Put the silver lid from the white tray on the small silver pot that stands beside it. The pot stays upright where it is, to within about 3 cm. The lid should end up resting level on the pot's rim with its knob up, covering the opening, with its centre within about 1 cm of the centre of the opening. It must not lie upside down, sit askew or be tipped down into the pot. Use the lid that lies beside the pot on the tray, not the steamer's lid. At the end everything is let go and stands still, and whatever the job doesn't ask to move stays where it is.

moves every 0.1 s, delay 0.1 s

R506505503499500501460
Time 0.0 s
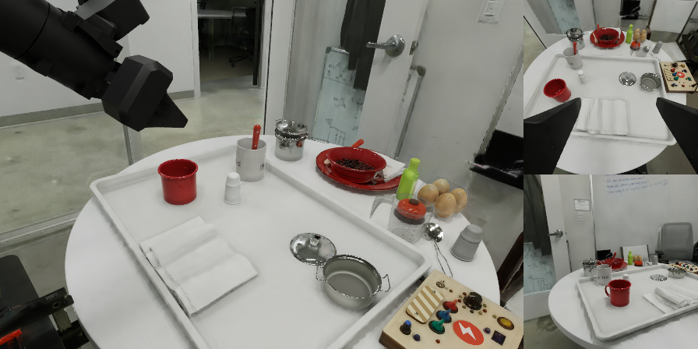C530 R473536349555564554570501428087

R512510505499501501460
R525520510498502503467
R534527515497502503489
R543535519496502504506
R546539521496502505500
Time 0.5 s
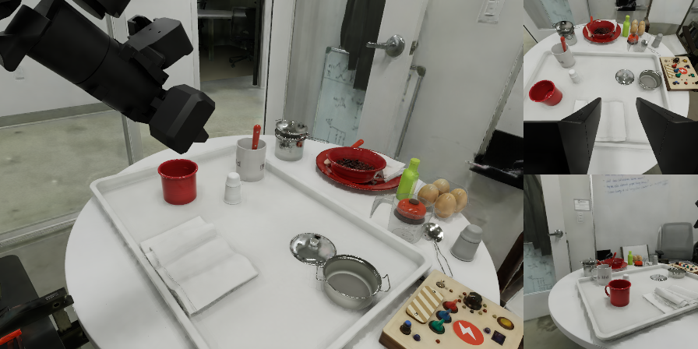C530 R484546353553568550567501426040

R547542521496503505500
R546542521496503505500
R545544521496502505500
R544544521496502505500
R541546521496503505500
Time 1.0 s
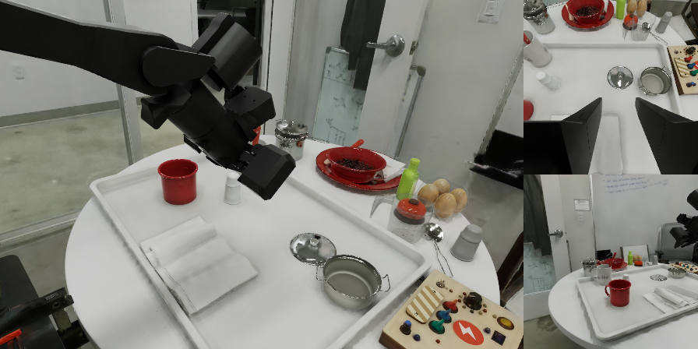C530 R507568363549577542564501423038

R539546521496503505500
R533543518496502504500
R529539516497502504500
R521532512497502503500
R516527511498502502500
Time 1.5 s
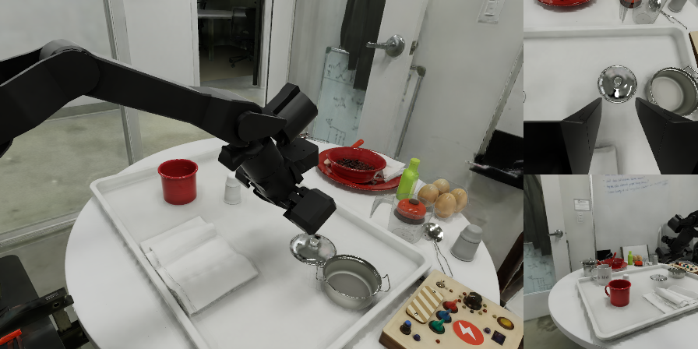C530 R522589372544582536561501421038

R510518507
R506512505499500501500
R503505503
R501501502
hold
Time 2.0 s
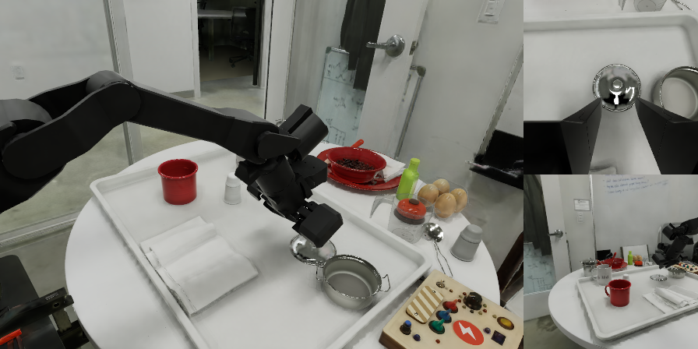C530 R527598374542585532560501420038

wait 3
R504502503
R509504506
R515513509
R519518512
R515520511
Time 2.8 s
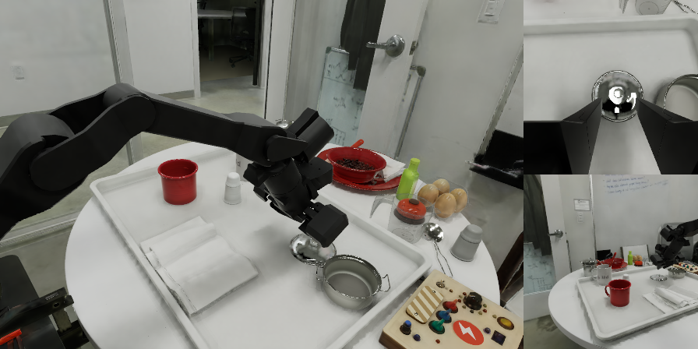C530 R531601378542585532560501420038

R510519507
R506515503
R503511502
R501507501
R500506501
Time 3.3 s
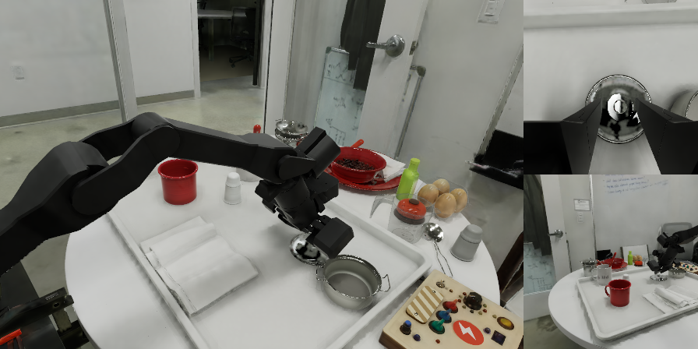C530 R535609380542585532560501420038

R501504499500501500462
R500502499500501500462
R500500500500500500477
R500500500500500500487
R500500500500500500487
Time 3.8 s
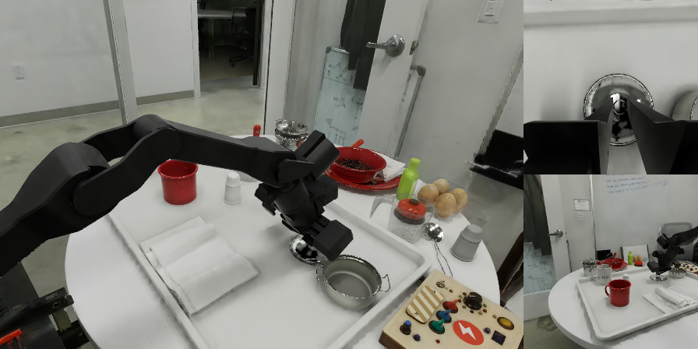C530 R535610380543585532560500420013

R500501500500500500487
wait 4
R499495501
R498489502500501500490
R499474503501503499490
R499462503502505498490
R503459486501506499490
R507462470499506501490
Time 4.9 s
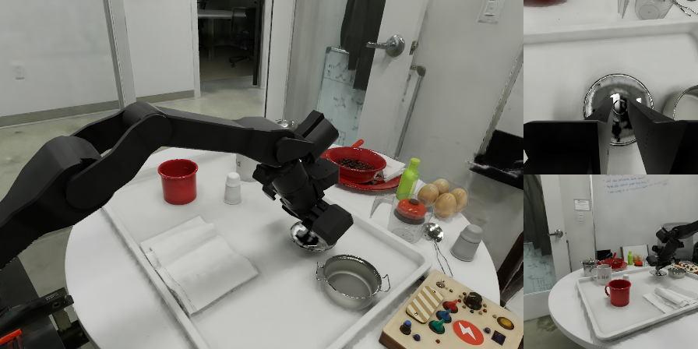C530 R534600381544584531556501417013

R510479456499506501490
R510491452500506500490
R509501458500505500490
R508504463500504500490
R506503471
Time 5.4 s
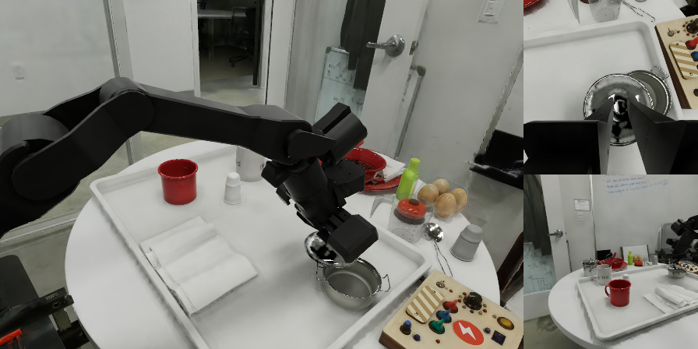C530 R539594360546585525547500412013

R505504477501502499490
R504502485
R502501490500502500490
R501500495
R501498499
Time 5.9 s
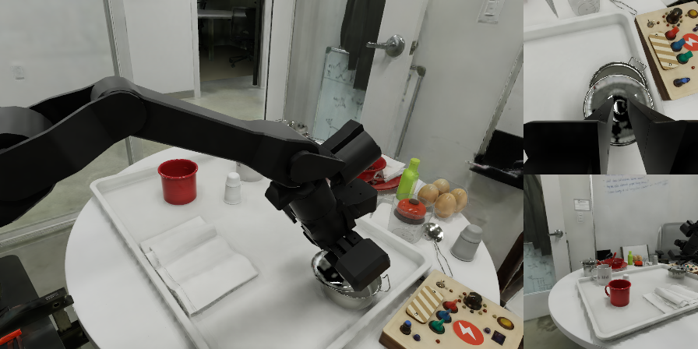C530 R541596351547585524544501410013

R501498500
R501498500
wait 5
R505500503
R510501505
R517505506
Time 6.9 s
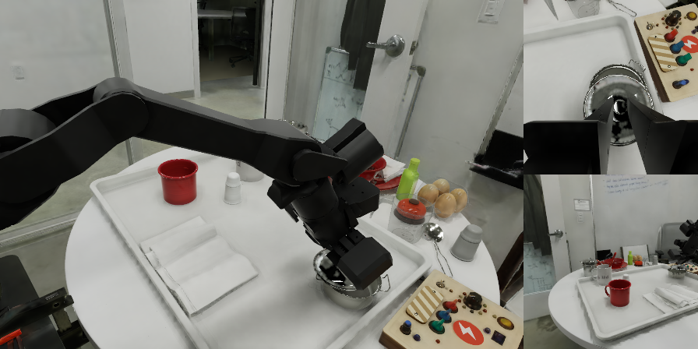C530 R542595352548585524544501410013

R519509508
R513510506
R506510502
R502509500
R501508500
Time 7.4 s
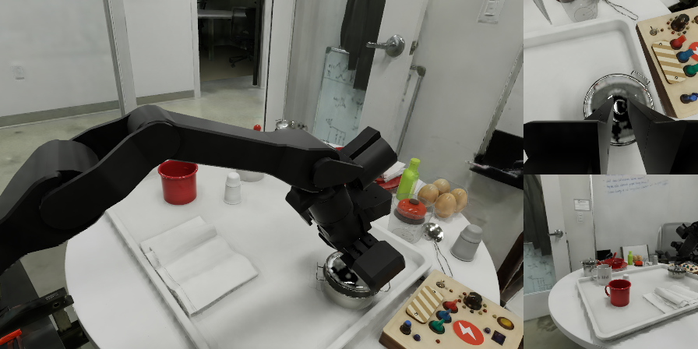C530 R548599354547585524544501410013

R500507500
R500507500
R500504500
hold
hold
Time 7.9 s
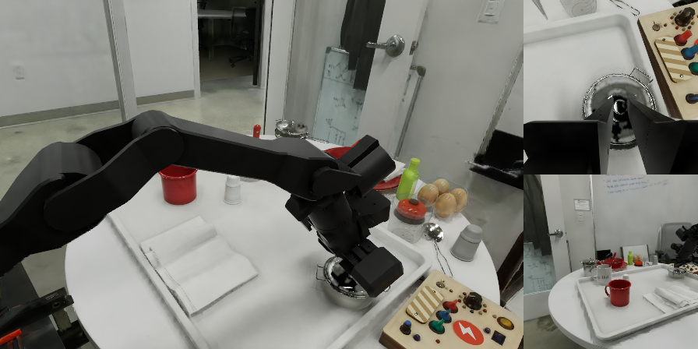C530 R548602354547585524544501410013

hold
R499500500500500500526
R500499500500500500526
R500498500500500500523
R501496499
R499495499
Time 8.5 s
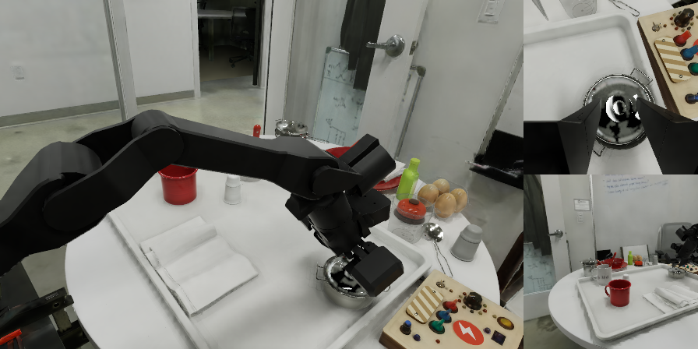C530 R548601354547585524544501410040

R499489499
R495479498
R491472496
R484468492
R479466488
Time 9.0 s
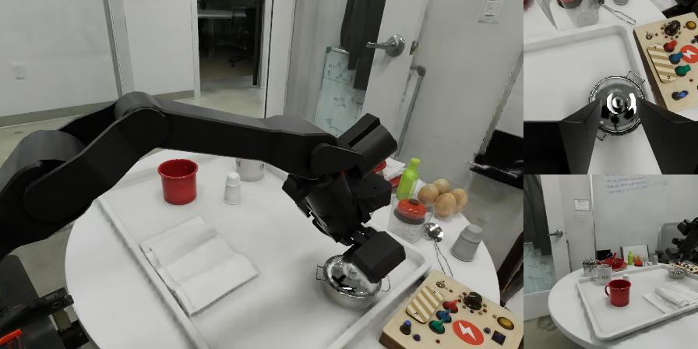C530 R545592353547585524544501410039

R479472488
R481478490
R486486493
R491492495
R496496498
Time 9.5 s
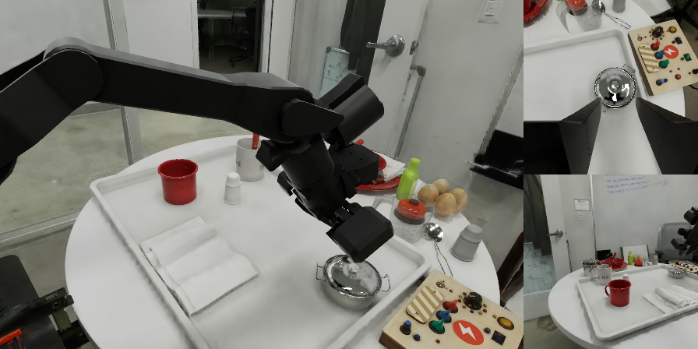C530 R537581349548585524544501410039

hold
hold
hold
hold
hold
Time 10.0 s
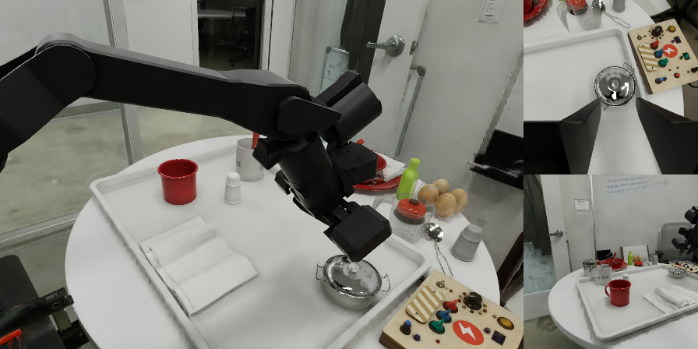C530 R536580348547585524544501410039

hold
hold
hold
hold
hold
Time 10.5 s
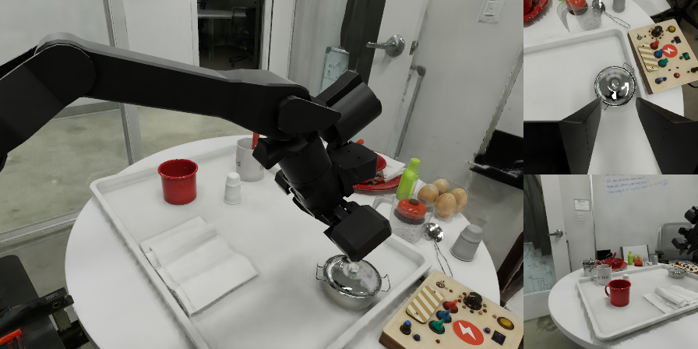C530 R536580348547585524544501410039

hold
hold
hold
hold
hold
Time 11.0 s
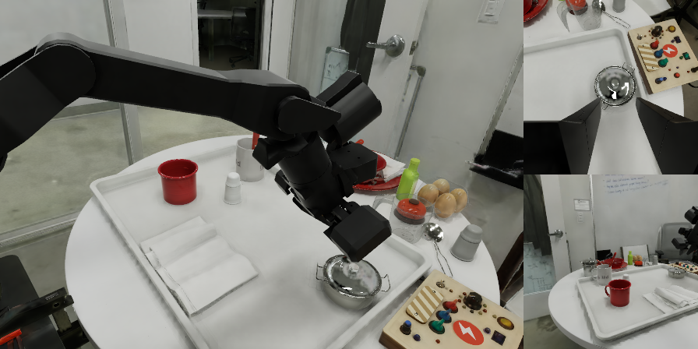C530 R536580348547585524544501410039

done
